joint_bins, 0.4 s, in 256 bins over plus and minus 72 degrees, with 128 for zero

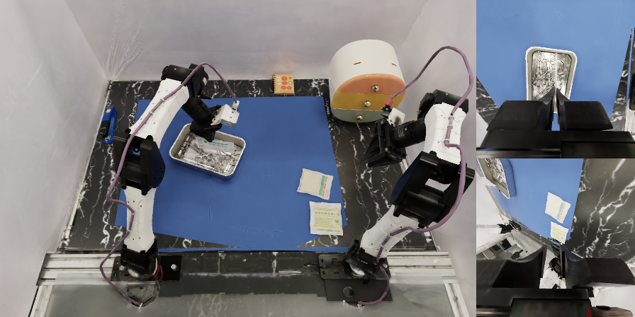R joints -28 100 90 -89 -36 -27, 264 -348 175, 16 57 -81, 0 -82 -58, 31. L joints -19 124 122 -88 32 84, 368 114 145, -17 -49 -85, -97 25 6, 1. Camera -174 15 944, 50 2 -86, 0 -100 -2

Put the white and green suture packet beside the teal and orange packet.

128 128 128 128 128 128 85 120 116 106 152 136 62 0
